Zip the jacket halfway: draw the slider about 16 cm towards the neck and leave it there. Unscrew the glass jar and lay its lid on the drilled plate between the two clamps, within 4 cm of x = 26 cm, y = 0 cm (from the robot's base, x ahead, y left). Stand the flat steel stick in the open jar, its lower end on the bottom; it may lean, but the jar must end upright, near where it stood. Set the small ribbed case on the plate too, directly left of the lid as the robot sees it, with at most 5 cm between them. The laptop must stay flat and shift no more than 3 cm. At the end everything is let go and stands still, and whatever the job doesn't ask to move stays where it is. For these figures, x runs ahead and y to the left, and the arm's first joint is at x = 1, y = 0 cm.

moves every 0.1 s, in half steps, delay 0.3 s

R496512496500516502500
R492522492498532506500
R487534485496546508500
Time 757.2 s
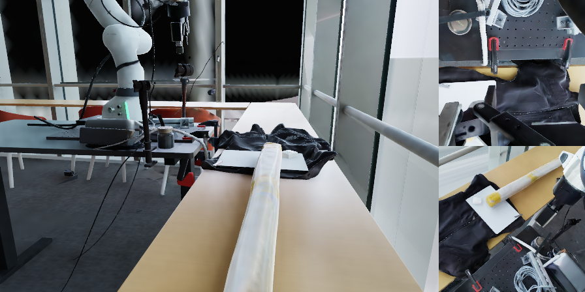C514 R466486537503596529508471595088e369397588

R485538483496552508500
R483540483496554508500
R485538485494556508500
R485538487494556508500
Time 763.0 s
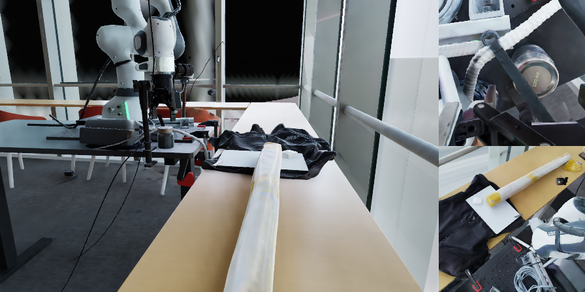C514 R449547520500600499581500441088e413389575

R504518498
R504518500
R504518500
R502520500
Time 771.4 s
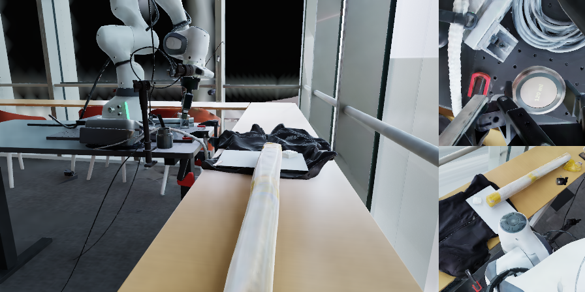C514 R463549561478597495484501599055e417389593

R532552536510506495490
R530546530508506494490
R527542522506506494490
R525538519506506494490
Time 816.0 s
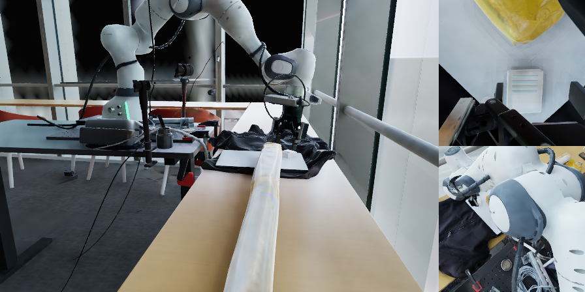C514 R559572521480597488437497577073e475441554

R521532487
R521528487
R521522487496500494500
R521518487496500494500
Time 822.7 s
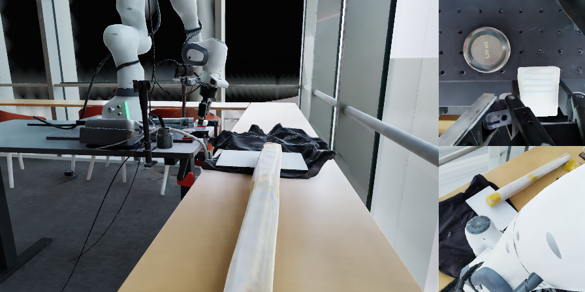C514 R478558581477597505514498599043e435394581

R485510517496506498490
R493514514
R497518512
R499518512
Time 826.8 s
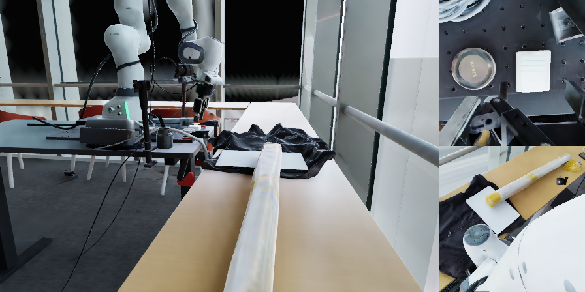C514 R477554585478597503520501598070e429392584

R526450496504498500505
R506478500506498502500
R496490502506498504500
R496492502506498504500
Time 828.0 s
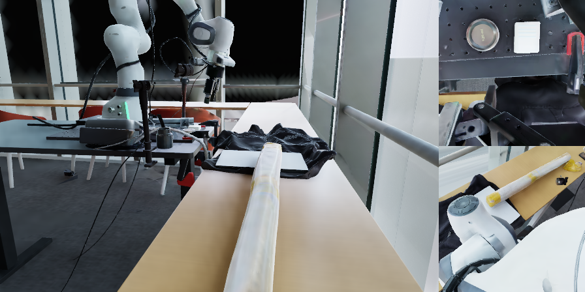C514 R487537583478597505519499598089e417389587

hold
hold
hold
hold
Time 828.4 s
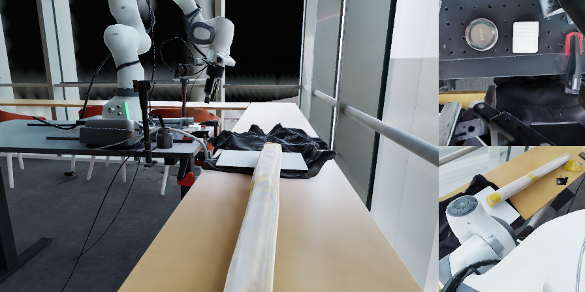C514 R487537583478598505518499598089e417389587

hold
hold
hold
hold
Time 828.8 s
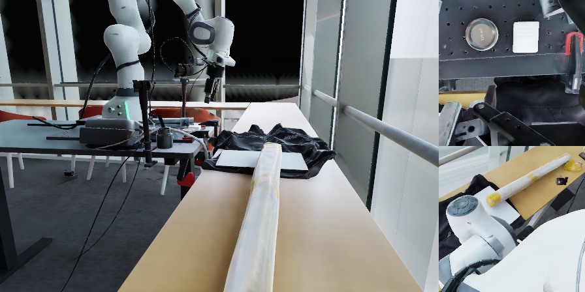C514 R487537583478598505518499598089e417389587

hold
hold
hold
hold
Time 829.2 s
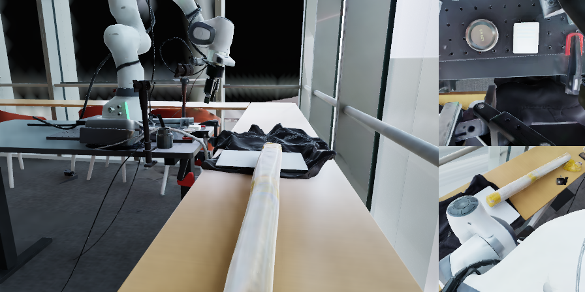C514 R487537583478597505518499598089e417389587

done
